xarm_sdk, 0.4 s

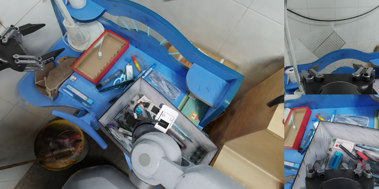R 416 62 107, 34 35 -87, 18 -93 -31, 72. L 421 323 322, 93 -27 -26, -28 -96 0, 90. Camera 289 -29 780, 27 17 -95, 56 -83 1
right.set_servo_cartesian([415.8, 62.3, 107.3, -160.4, -22.4, 3.2])
right.set_gripper_position(681)
left.set_servo_cartesian([420.6, 323.0, 322.5, -179.5, -74.7, -16.8])
left.set_gripper_position(850)

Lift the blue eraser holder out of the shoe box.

right.set_servo_cartesian([423.4, 68.6, 90.9, -166.1, -18.8, -5.4])
right.set_gripper_position(490)
